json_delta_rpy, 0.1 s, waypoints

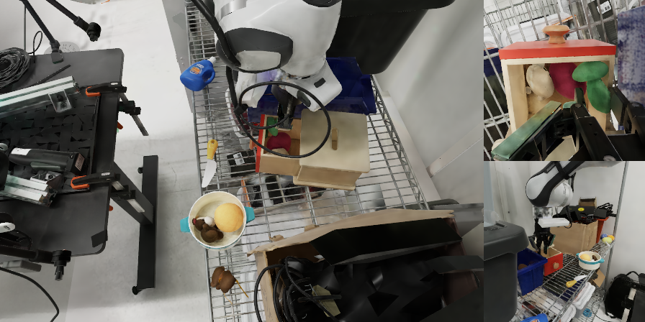R 758 -23 112, 0 8 -100, 20 98 8, 32. Camera 640 -427 713, 2 45 -89, 100 -7 -1

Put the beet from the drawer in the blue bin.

{"arm": {"position": {"x": 2.9, "y": -13.7, "z": -0.9}, "rotation": {"roll": -0.9, "pitch": -0.7, "yaw": 0.3}, "grip": 0.36}}
